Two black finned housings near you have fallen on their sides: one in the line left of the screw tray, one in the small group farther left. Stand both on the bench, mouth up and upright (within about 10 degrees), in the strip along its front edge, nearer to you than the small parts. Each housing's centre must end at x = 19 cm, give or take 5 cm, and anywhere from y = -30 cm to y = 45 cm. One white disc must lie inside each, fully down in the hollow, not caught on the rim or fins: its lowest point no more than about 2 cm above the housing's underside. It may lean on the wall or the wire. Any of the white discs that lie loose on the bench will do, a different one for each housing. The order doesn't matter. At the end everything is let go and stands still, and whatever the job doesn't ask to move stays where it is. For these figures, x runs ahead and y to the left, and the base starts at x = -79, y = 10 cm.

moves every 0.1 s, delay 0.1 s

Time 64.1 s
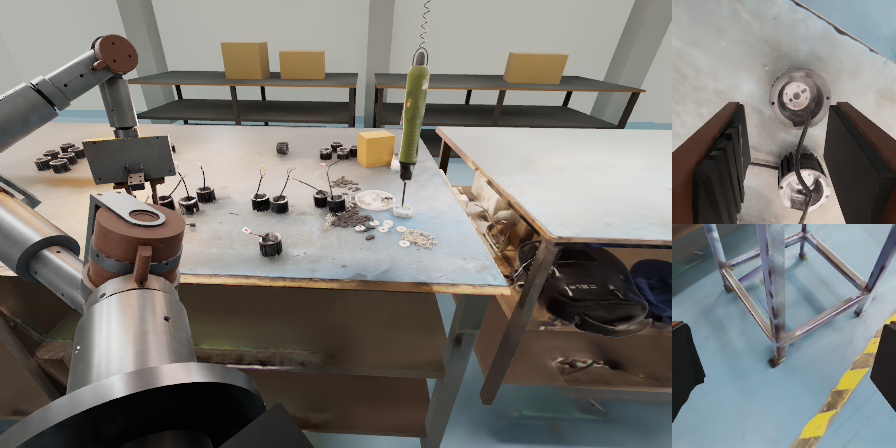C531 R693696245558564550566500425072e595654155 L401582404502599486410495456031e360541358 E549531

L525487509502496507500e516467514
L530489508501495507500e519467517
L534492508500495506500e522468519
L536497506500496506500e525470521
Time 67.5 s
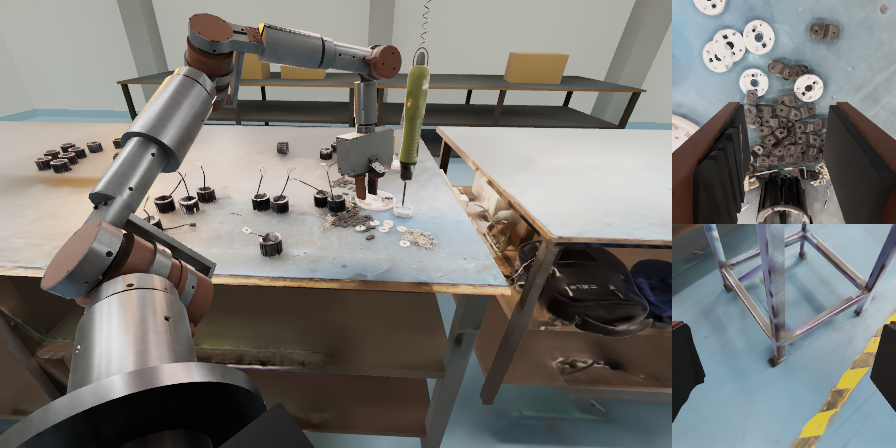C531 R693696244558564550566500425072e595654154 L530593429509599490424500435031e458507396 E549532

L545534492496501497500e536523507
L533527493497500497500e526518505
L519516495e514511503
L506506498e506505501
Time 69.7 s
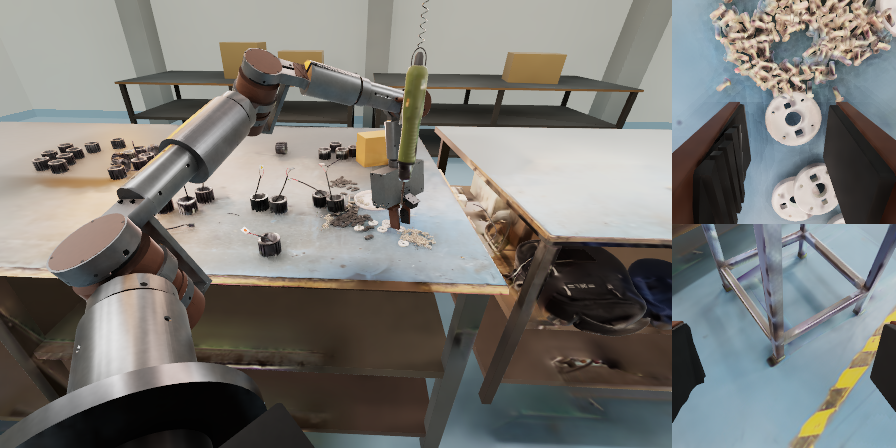C531 R693696245558564550566500425072e595654154 L541608427512598486423500436031e469515399 E549532

L499501501
L500502500
L500503500
L500503500
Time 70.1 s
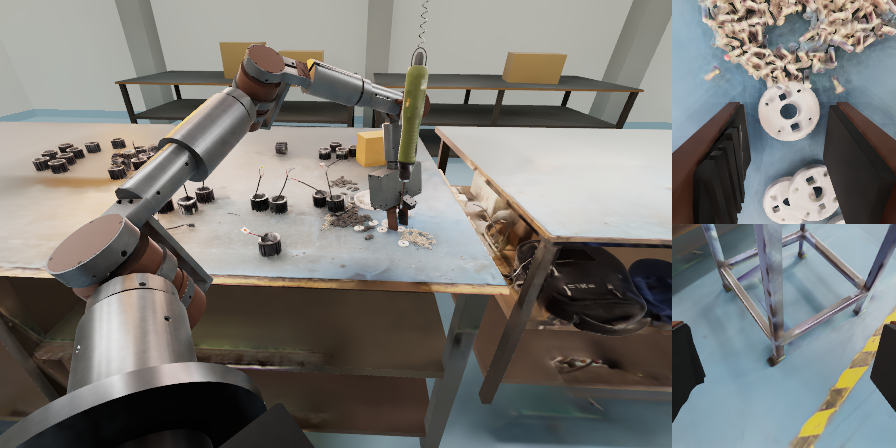C531 R693696245558564550566500425072e595654154 L542608427512598487424501435031e470514397 E549532

Le506497496
Le505497495
hold
hold
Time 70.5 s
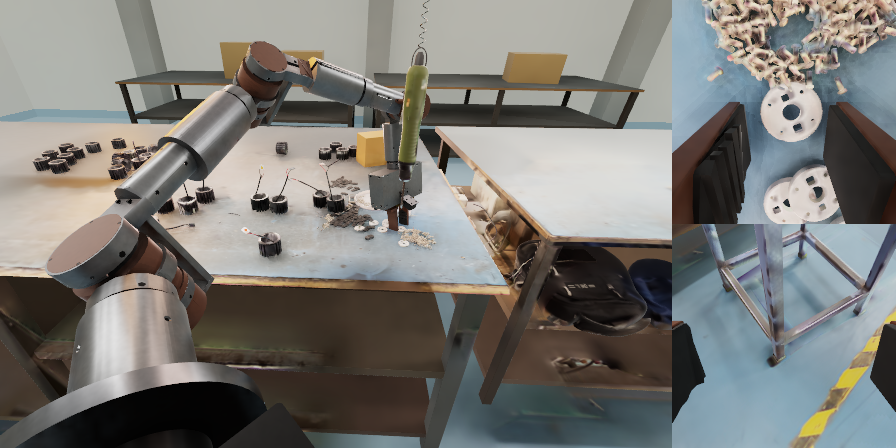C531 R693696245558564550566500425072e595654154 L542608427513598487424501435031e471513396 E549532

hold
L500502500
L501502499
L500502498
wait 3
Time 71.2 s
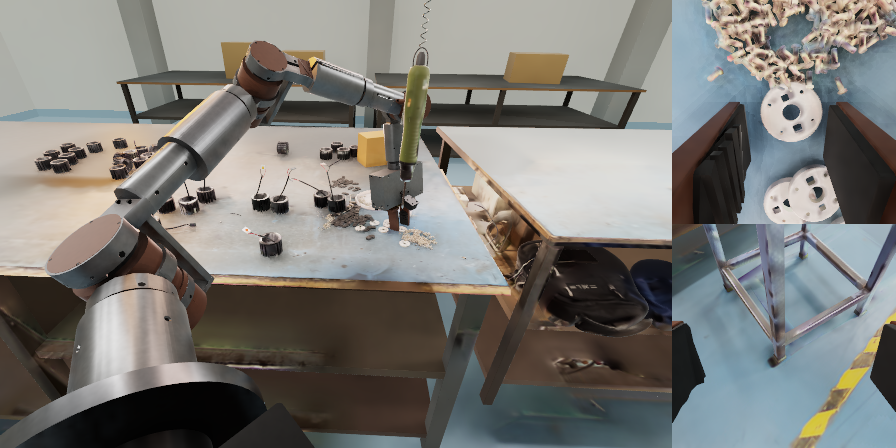C531 R693696245558564550566500425072e595654154 L542608427513598487423502436031e471513396 E549532

hold
L500502500
L500503499
L500503498
L500503499
L500502500
hold
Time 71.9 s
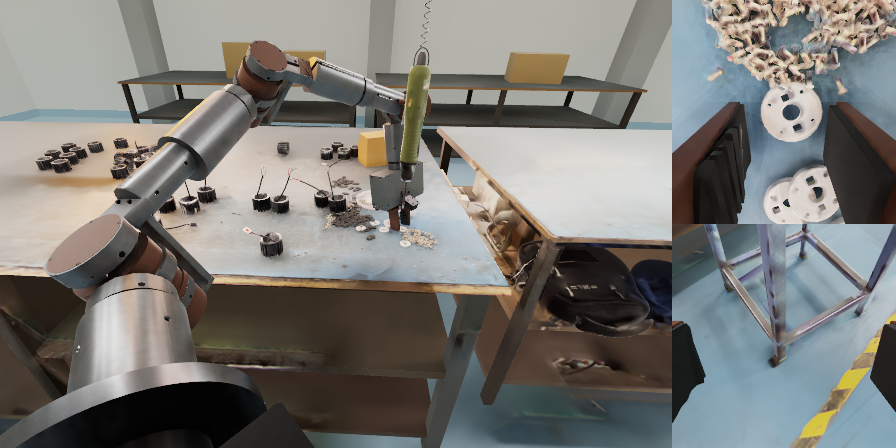C531 R693696245558564550566500425072e595654154 L543608427513598487423502436031e472513396 E549532

L499502499
L499502499
L499502500
L499502500
L499502500
L499502499
L499502499
hold
L499502500
L499502500
L500503499
L501504498
L500504498
L500504499
L500504499
L500504499
L500504499
L499504499
L499504499
L500504499e505500498
L500504499
L499504499
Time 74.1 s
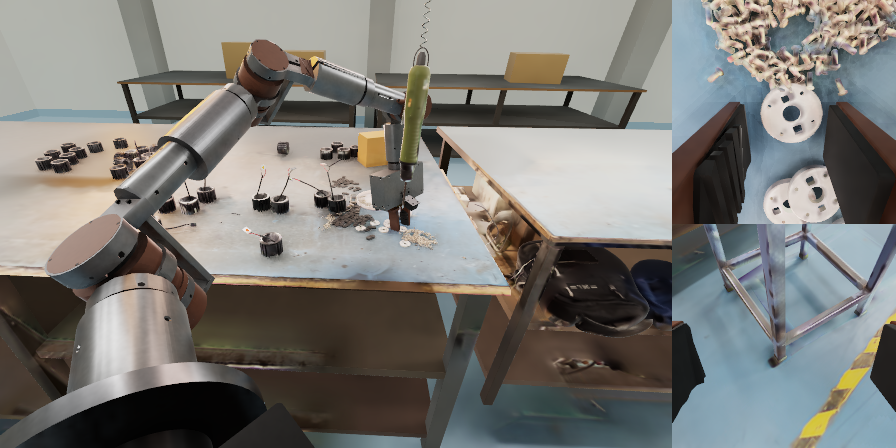C531 R693696245558564550566500425072e595654154 L543608427513598487424502436031e472512396 E549532

L500504499
L500504499
L499504499
L499503500
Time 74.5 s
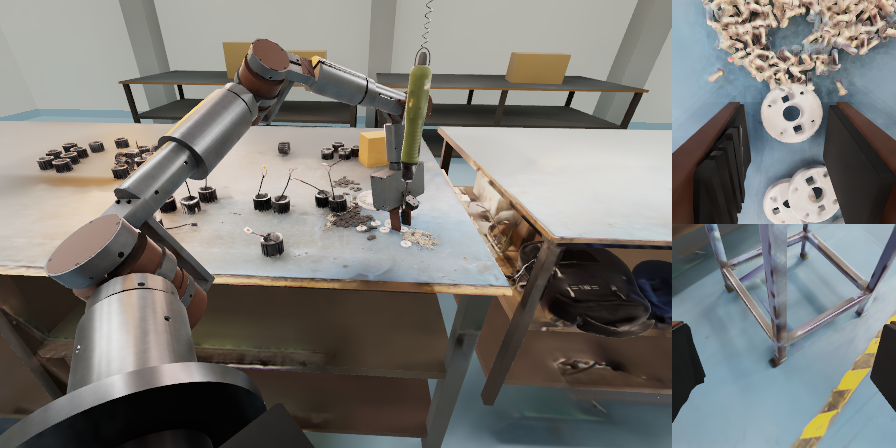C531 R693696244558564550566500425072e595654154 L543608427514598487423502436031e472512396 E549532

L499504500
L499505499
L500506498
L500507498
L500507498
L500507498
L500507498
L500507498
L500507499
L500506499
L500506498
L499506499
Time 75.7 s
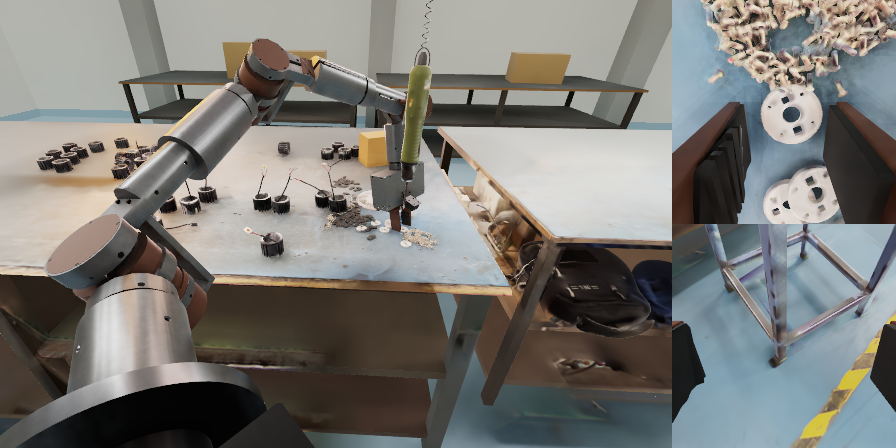C531 R693696245558564550566500425072e595654155 L543608427514598488424503436031e472512395 E549532

L499506499 B500500494
L499505498 B500500493
L497508499 B500500491
L499504500 B500500490
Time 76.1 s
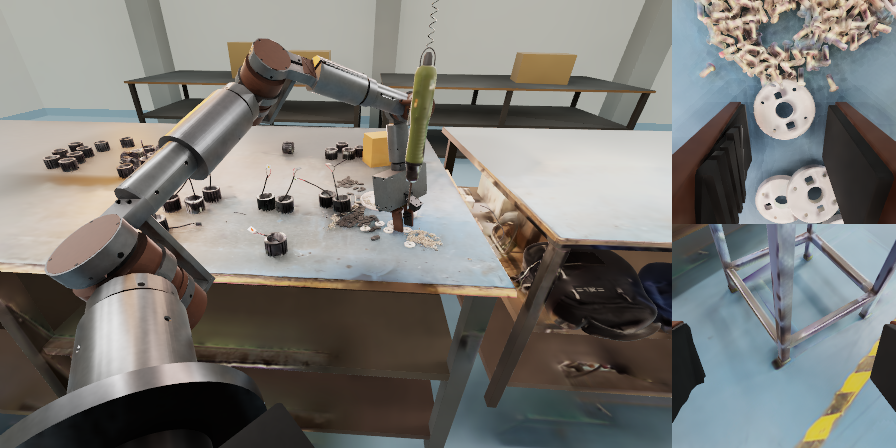C531 R693696244558564550566500425072e595654154 L545608426514598487423503436030e473512395 E549532

L498503500 B500500490
L498504500 B500500492
L499504500 B501500494
L499504499 B500500494
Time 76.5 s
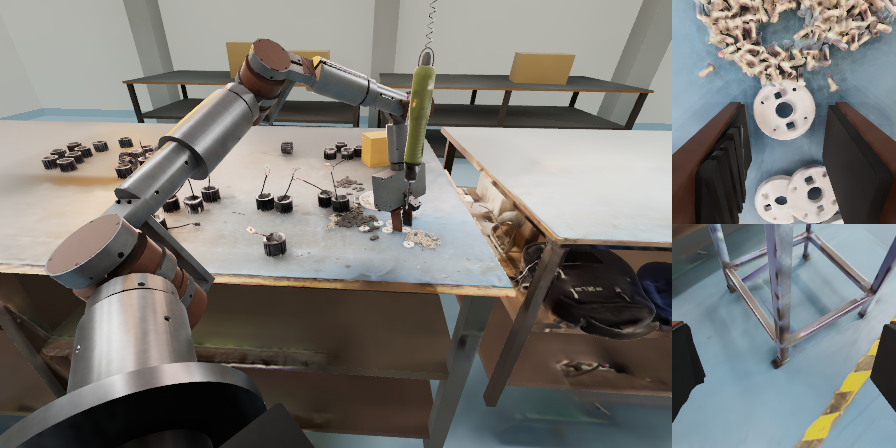C531 R693696245558564550566500425072e595654154 L544608426514598487423502436030e473512395 E549532

L499504499 B500500494
L499504500 B500500493
L499504500 B501500491
L499504499 B500500490
L498503499 B500500489
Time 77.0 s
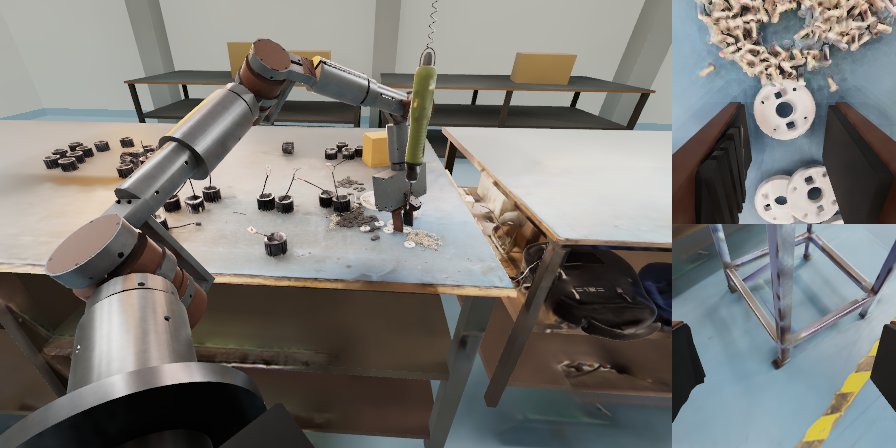C531 R693696245558564550566500425072e595654154 L545608426515598487423503436030e473512395 E549532

L498503500 B500500488
L498504500 B500500488
L498504500 B500500488
L498503500 B500500488
L498503500 B500500488
L498500499499500501500e497504504 B500500488
L498494499e491508510 B500500489
L498488502e485510513 B500500490
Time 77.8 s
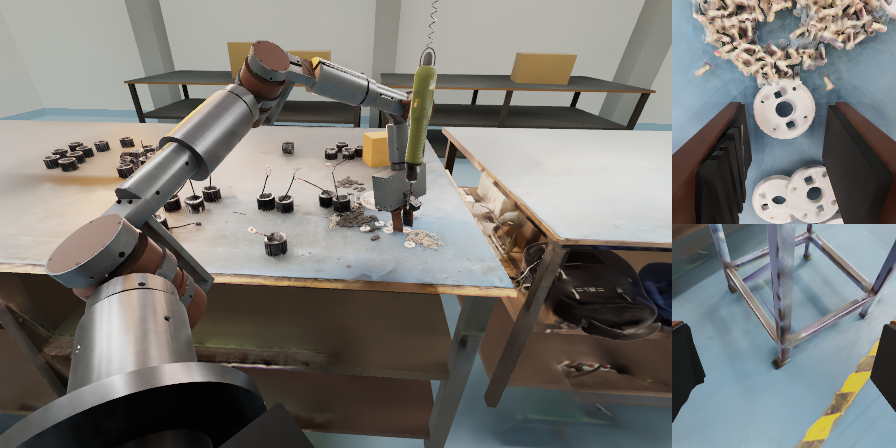C531 R693696244558564550566500425072e595654154 L543608426512598486423501436030e471514397 E549532

L498489504e487508510 B500500490
L500495502e494504505 B500500490
B500500490
B500500493
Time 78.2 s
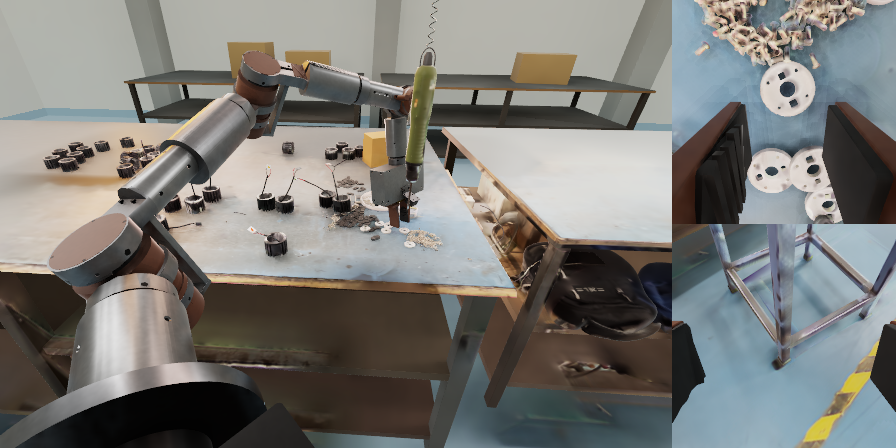C531 R693696244558564550565500424072e594654154 L543605427512598486423500436030e469516400 E549532

hold
hold
hold
hold
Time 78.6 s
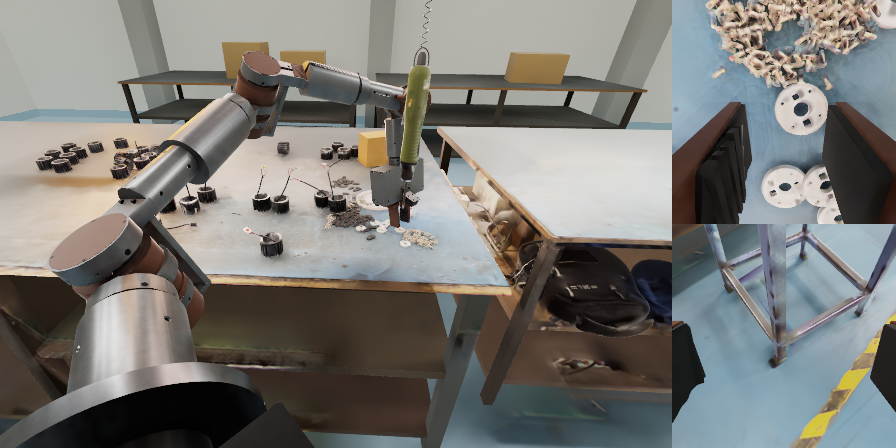C531 R693696245558564550566500425072e595654154 L542605427512598486423500436030e468516400 E549532

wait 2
L499501498e497499500
L498504495e494499501
L498505494e495499501
L498503497e497499500
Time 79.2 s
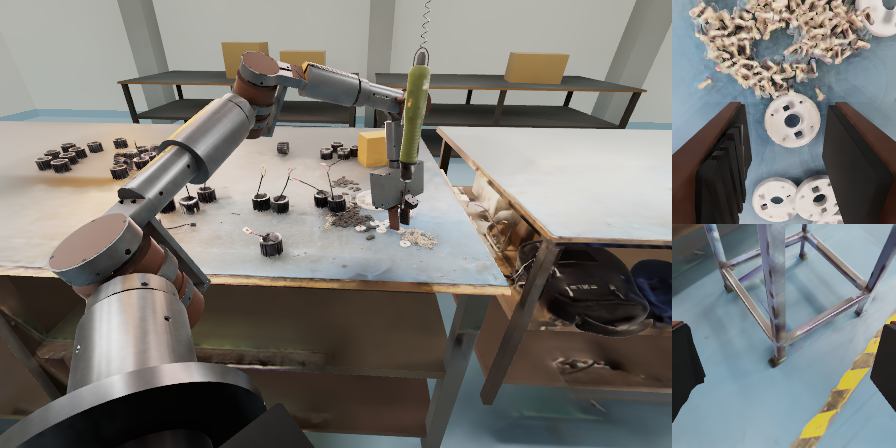C531 R693696245558564550566500425072e595654154 L542607425512598486423500436030e468516400 E549532

hold
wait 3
L500501500
L500502500
L500503501
